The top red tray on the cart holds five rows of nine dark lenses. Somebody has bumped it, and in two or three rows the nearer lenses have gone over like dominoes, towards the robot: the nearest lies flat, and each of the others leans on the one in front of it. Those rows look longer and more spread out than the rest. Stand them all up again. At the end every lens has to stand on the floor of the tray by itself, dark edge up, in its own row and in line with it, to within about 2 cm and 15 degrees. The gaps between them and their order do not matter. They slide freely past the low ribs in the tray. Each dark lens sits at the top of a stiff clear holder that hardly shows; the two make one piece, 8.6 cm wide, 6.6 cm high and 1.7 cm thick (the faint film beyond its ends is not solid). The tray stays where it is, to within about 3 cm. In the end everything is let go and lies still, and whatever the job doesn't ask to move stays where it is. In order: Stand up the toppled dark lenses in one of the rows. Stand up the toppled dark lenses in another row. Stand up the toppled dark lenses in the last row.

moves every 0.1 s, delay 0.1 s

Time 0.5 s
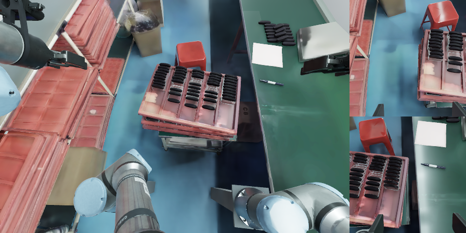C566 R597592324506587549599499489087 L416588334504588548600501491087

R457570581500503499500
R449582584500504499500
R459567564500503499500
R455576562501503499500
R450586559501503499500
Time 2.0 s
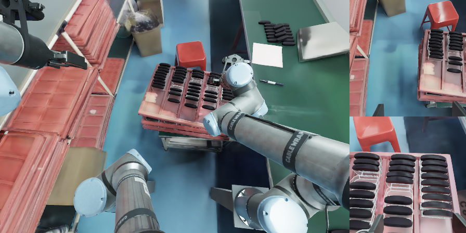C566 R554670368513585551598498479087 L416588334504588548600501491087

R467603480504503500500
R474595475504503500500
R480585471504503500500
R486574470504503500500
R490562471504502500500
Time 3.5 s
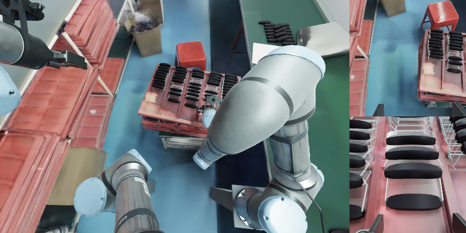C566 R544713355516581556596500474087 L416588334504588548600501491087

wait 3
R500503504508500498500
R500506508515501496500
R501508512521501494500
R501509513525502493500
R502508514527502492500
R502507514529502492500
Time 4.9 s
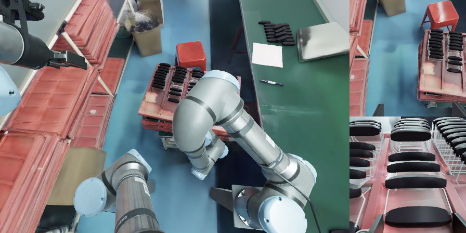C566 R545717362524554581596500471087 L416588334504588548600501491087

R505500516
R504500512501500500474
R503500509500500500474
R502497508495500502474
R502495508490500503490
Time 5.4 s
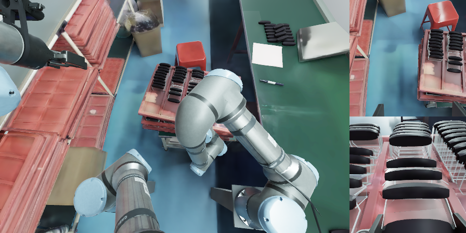C566 R546717366524553581596500471086 L416588334504588548600501491087

R503492511483500506475
R504489514478500507475
R506488516474500508475
R506488518473500509490
R505489516476500508490
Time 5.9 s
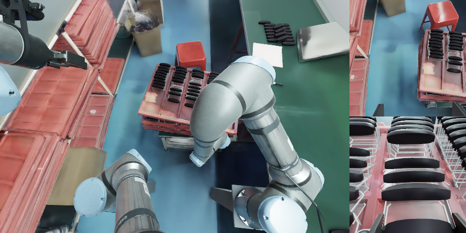C566 R547715370521570568596499472085 L416588334504588548600501491087

R506489516477500508490
R506489517477500508490
R505490516479500507490
R505490518478500507490
R505490519477501507490
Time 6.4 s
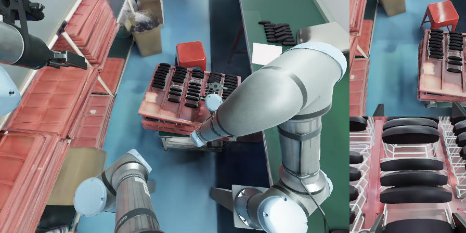C566 R549713374515585551596499472085 L416588334504588548600501491087

R505490517479501507490
R505490518477501508490
R506489518475500508490
R505490515479500507490
R505490515477500508490
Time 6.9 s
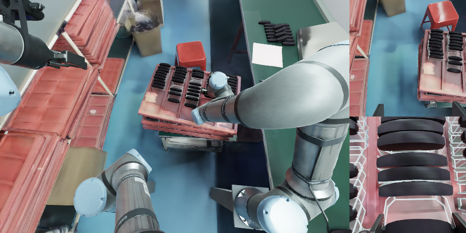C566 R550711379509596526596499471085 L416588334504588548600501491087

R504490514475500509490
R502492509472500509490
R501494503469500510490
R499496496468500510490
R498497492467501510490
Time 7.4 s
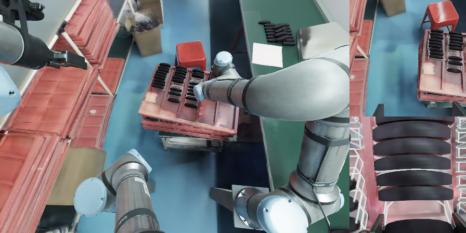C566 R551709382501600502596499472085 L416588334504588548600501491087

R497499489467501511490
R497500488467501511490
R497499489469501510490
R497498490470500510490
R498498493475500508490
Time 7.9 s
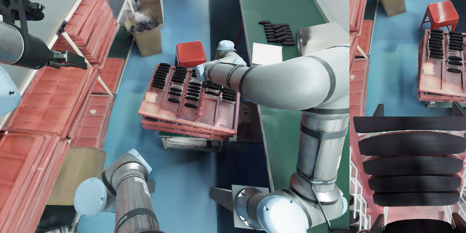C566 R550710379491594468596499472085 L416588334504588548600501491087

R499499495480500507490
R499500497486500505514
R500500499492501503500
R500498500495501502500
R500496500
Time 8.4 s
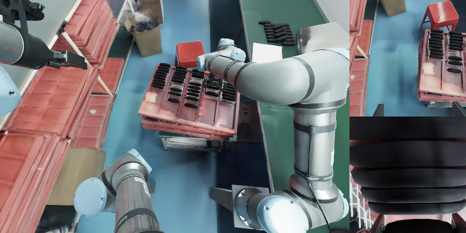C566 R550710377485585450596500472086 L416588334504588548600501491087

R500486501502500500500
R501478502505500498500
R499465497514500496500
R498454492521500494500
R487448484527500492500
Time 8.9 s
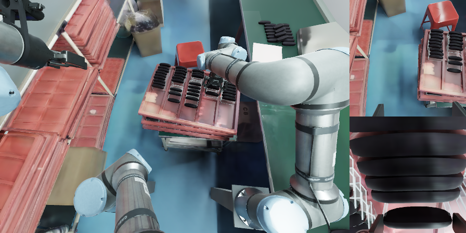C566 R550704377487588455596500472087 L416588334504588548600501491087

R478444477530500491500
R472447475532500491500
R469452475533500490500
R471459478534500491500
R474465482534500491500
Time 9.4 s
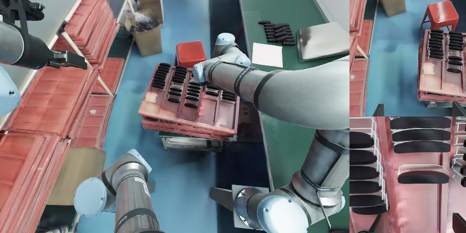C566 R543690371495598482596499472087 L416588334504588548600501491087

R480472487529500492500
R485478490524500494500
R491485494516501496500
R495490497510501498500
R497494498505500499500
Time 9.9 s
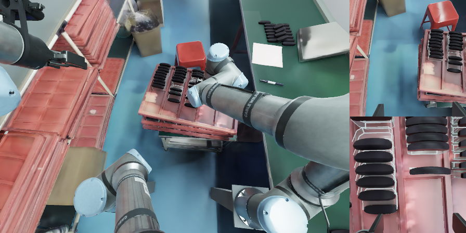C566 R537683367503599511596500472087 L416588334504588548600501491087

R499496499
R499497500
R500498500
hold
hold
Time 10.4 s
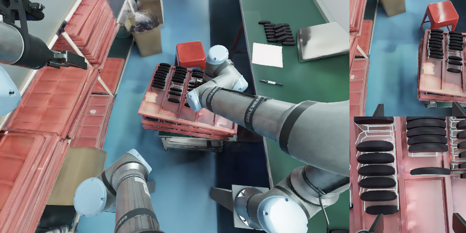C566 R537682367504599513596500472087 L416588334504588548600501491087

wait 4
R498504501501500499500
R493513502503500498500
R485526504506500496500
R476541504510499494500
R468553503515499492500
R461561500519499491500
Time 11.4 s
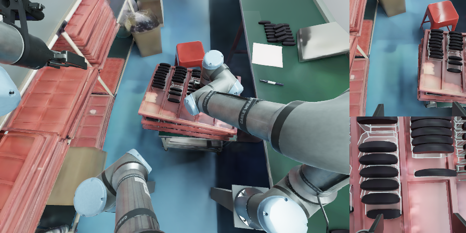C566 R534687368506598518596499472087 L416588334504588548600501491087

R458564496522498491500
R458563491524498492500
R460557486524498493500
R465549483524499495500
R470539481522499497500
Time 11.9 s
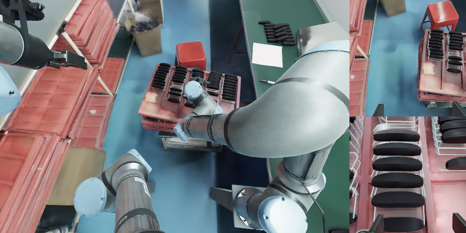C566 R522705366514591539596496473087 L416588334504588548600501491087

R477529482519499498500
R484520485515500499500
R490512490510500500500
R495507494506500500500
R497504496
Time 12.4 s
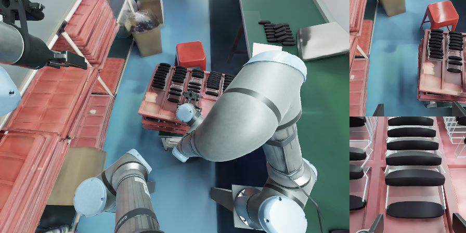C566 R515713362516582555596500474087 L416588334504588548600501491087

R499502498
R500502499
hold
hold
hold
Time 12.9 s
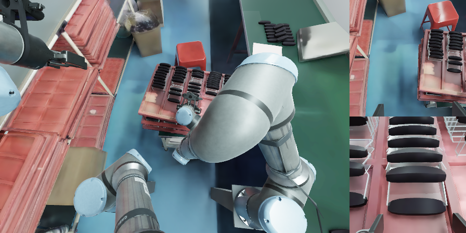C566 R515714361515581557596500474087 L416588334504588548600501491087

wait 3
R500502502506500498500
R501505504514501496500
R501506506521501494500
R502507507525501493500
R502506508527502492500
R503504508528502492500
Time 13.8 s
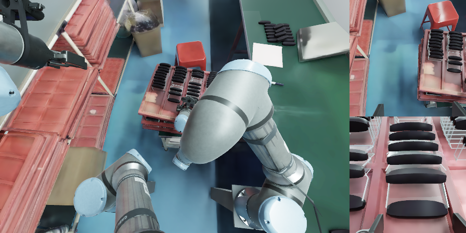C566 R515716363520569570596500473087 L416588334504588548600501491087

R503503510522501494500
R503501513515501496500
R504501515509500498500
R505500516505500499500
R505500516
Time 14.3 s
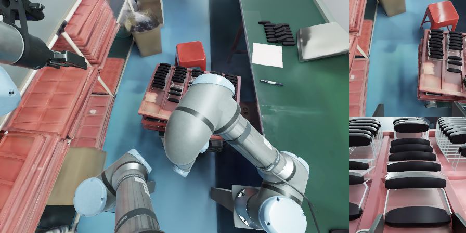C566 R516717367524554581596500472087 L416588334504588548600501491087

R505500515
R504500512501500500474
R503500509500500500474
R502497509495500502474
R502494509490500503490
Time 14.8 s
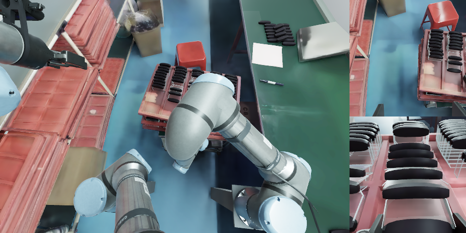C566 R518717370524553581596500472086 L416588334504588548600501491087

R503492512485500505475
R504490515481500506475
R504490516481500506475
R504490517480500507490
R505490518479500507490
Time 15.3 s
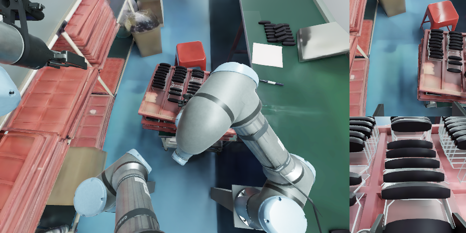C566 R519715374522566572596499472085 L416588334504588548600501491087

R505490519479501507490
R505490520479501507490
R505490521479500507490
R505490521479500507490
R504492517484500506490
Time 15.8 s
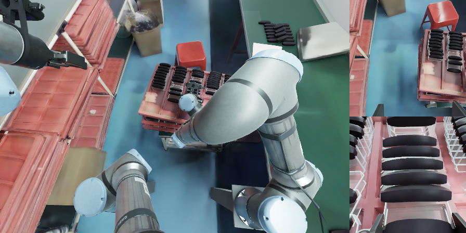C566 R520713379517581555596499472085 L416588334504588548600501491087

R505492517484500506490
R505492518483500506490
R505491519482500506490
R504492516485500505490
R504492517483500505490
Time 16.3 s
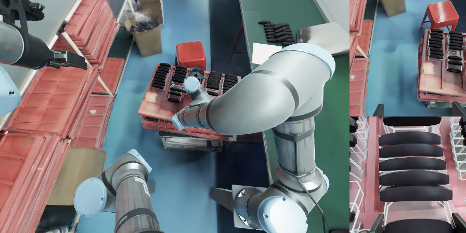C566 R522712385511592537596500472085 L416588334504588548600501491087

R504491517482500506490
R504492517481500506490
R504492517478500507490
R505493517474500508490
R503494510471500509490
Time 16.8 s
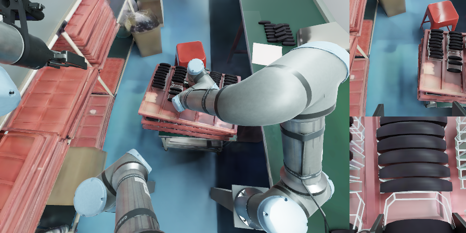C566 R523710390506598518596499472085 L416588334504588548600501491087

R501494504469501510490
R499496497468501510490
R498498492467501510490
R497500490467501510490
R497501488467500511490
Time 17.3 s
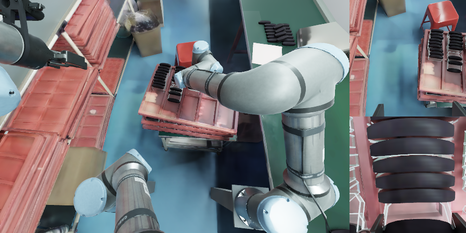C566 R523709390496599485596499472085 L416588334504588548600501491087

R496500489469500510490
R497499490470500510490
R497499493475500508490
R498500495480501507490
R499500497486501504514
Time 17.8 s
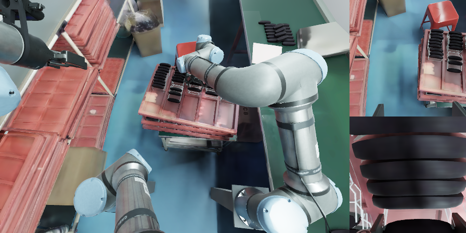C566 R522709387488590457596500472085 L416588334504588548600501491087

R499501499492501503500
R500499500496500501500
R500497500
R500488501502500499500
R500479501505500499500
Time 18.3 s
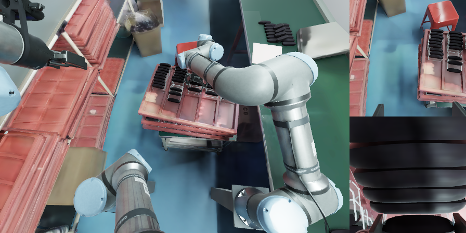C566 R522709386485585449596500472087 L416588334504588548600501491087

R498466497513500496500
R496455492521500494500
R486448483527500492500
R477445476530500491500
R472448474532500491500
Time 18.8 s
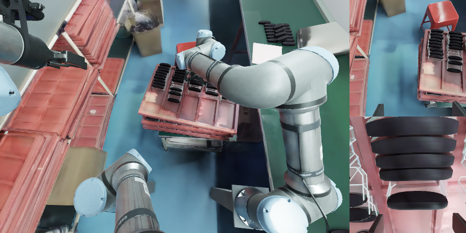C566 R521698384490593465596499472087 L416588334504588548600501491087

R469452474533500491500
R471459478534500490500
R473465482534500490500
R479473487529500492500
R484479491524500494500
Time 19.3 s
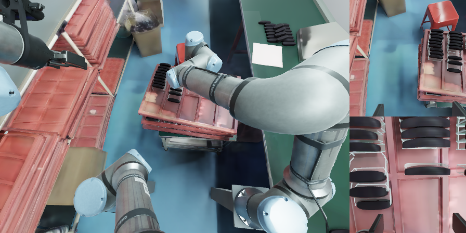C566 R512685377501600499596499472087 L416588334504588548600501491087

R490485494516500496500
R494490497510500498500
R497494498505500499500
R498496499
R499498500
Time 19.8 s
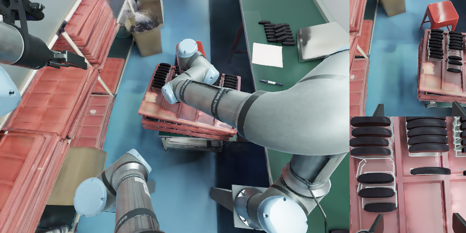C566 R510682376504599512596500472087 L416588334504588548600501491087

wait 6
R497505501502500499500
R489518502505500497500
R477537504511499494500
R465556504517499491500
R455570502523499490500
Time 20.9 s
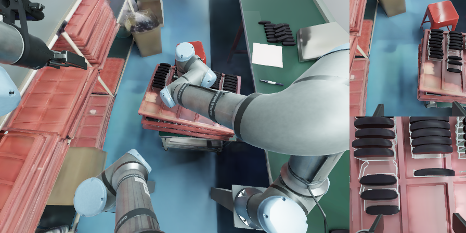C566 R507685377506598517596499472087 L416588334504588548600501491087

R450576497528499490500
R449574491530499491500
R453566485530499493500
R460554482527499495500
R471539483521499497500
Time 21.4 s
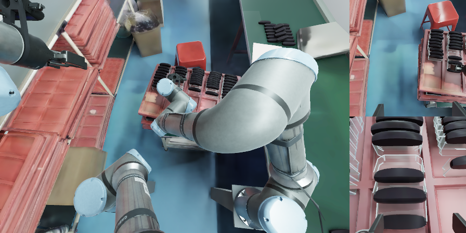C566 R492706376515589543596498473087 L416588334504588548600501491087

R482525488514499498500
R490515492508499499500
R496508496504500500500
R498505498
R500503499
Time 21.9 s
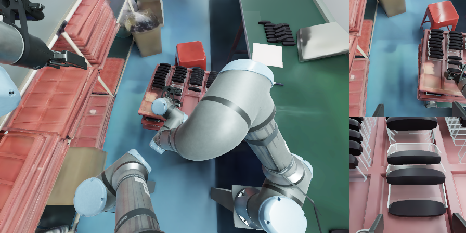C566 R487713372516581556596500473087 L416588334504588548600501491087

R500503499
R501502499
hold
hold
hold
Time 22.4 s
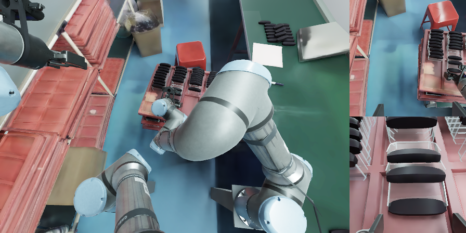C566 R487714372516581557596500473087 L416588334504588548600501491087

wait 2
R500503502507500497500
R501506504514500495500
R502507506521501494500
R502508507525501493500
R503506508528501492500
R503505508529501492500
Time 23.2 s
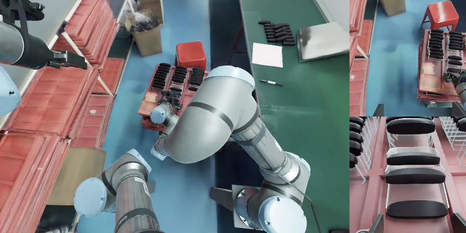C566 R487716373520571568596500473087 L416588334504588548600501491087

R504503510522501494500
R504502512515500496500
R504501515508500498500
R504500516504500499500
R504500517
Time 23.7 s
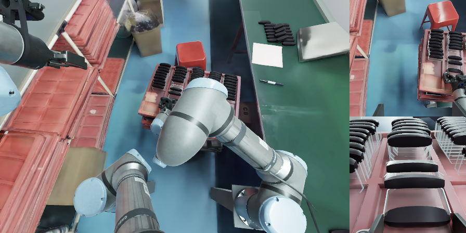C566 R488717377524554581596500472087 L416588334504588548600501491087

R504499516
R503499513501500500474
R502499510501500500474
R502497508496500502474
R502494507491500503490
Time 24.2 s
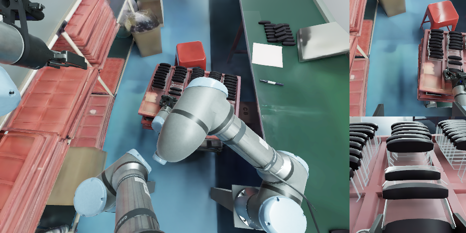C566 R489717381524553581596500472086 L416588334504588548600501491087

R502492509483500505476
R503489512477500507476
R504487515472500508476
R504486517470500510490
R505486518469500510490
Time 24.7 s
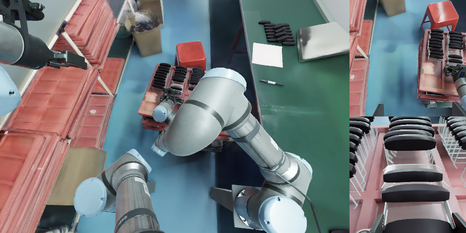C566 R491715384520570568596499472085 L416588334504588548600501491087

R505486519469501510490
R504488516475501508490
R504488516476501508490
R504488516476500508490
R503489514480500507490
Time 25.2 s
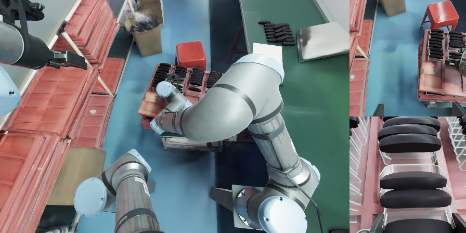C566 R492713388515587546596499472085 L416588334504588548600501491087

R503489515477500508490
R504489516475500509490
R504489516472500509490
R504489516469500510490
R503492509468500510490
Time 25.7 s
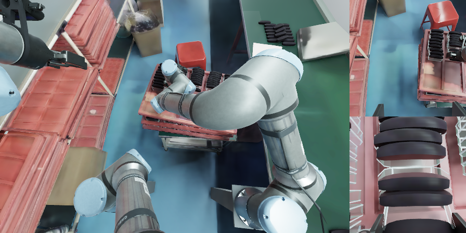C566 R493710393506598519596499472085 L416588334504588548600501491087

R501493503467500510490
R499495497467501510490
R497497492467501510490
R497499490467501511490
R496500489467501511490
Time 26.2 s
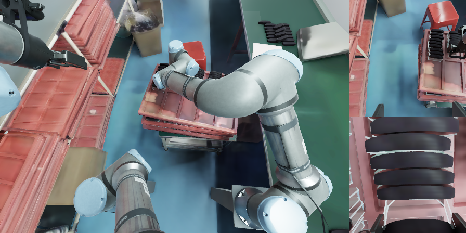C566 R493709393497599485596499472085 L416588334504588548600501491087

R497500489468500510490
R497499491470500510490
R498499493475500508490
R498499495480500507490
R499500497486501504514
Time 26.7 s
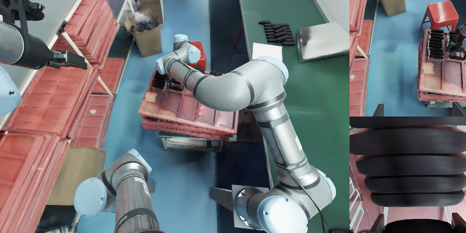C566 R492709390488589455596500472085 L416588334504588548600501491087

R499500499492501503500
R500498500496500501500
R500496501
R500487501502500500500
R500479502505500499500
